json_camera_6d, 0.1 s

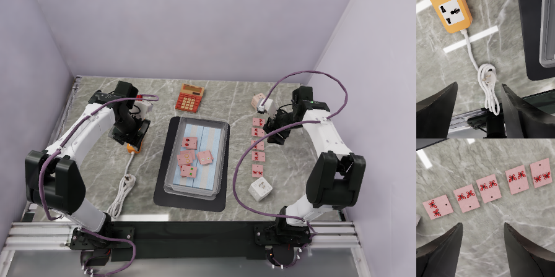R 236 -19 962, -53 16 83, 42 -81 42, 52. L -270 17 895, 3 33 94, 92 36 -16, 57. Camera 933, 7 -53 -84
{"right": {"position": [0.236, -0.019, 0.962], "rotation": [-0.739, -0.567, -0.364, 0.415, -0.809, 0.416], "gripper": 0.052}, "left": {"position": [-0.270, 0.017, 0.895], "rotation": [0.391, -0.874, 0.288, 0.920, 0.360, -0.157], "gripper": 0.057}}

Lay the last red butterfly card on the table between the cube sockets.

{"right": {"position": [0.262, -0.020, 0.941], "rotation": [-0.652, -0.757, -0.029, 0.678, -0.600, 0.424], "gripper": 0.051}, "left": {"position": [-0.270, 0.017, 0.895], "rotation": [0.391, -0.874, 0.288, 0.920, 0.360, -0.157], "gripper": 0.056}}
